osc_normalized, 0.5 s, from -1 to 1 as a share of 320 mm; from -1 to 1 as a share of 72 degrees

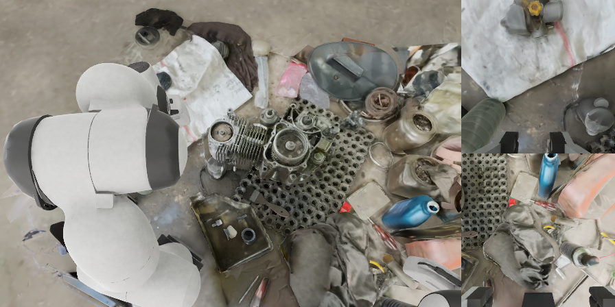R 329 -271 446, 1 -1 -100, 0 -100 1, 77. L 329 546 217, -17 -19 -97, 74 -67 0, 25. Camera 145 140 1113, 27 18 -95, 57 -82 0

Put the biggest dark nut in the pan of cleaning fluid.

[0.000, 0.000, 0.000, 0.000, 0.000, 0.000, -0.99, 0.076, 0.399, -0.179, 0.125, 0.038, 0.336, 0.34]
